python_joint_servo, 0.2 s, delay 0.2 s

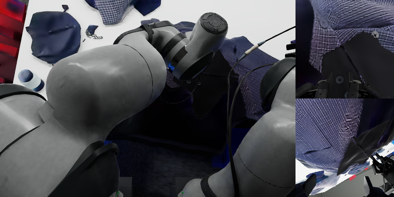R joints -10 32 -54 -85 62 66 73, 503 -504 345, 24 74 -63, -76 55 36, 90. L joints -26 6 -14 -121 10 136 -97, 475 -158 224, 20 -2 -98, 76 -63 17, 34. Camera 67 7 877, 42 1 -91, 0 -100 -1
right.servo_j([-0.167, 0.557, -0.944, -1.488, 1.079, 1.148, 1.275])
right.gripper.move(0.090)
left.servo_j([-0.462, 0.106, -0.236, -2.117, 0.178, 2.372, -1.699])
left.gripper.move(0.034)

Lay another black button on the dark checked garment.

left.servo_j([-0.413, -0.177, -0.156, -2.226, 0.049, 2.219, -1.464])
left.gripper.move(0.067)
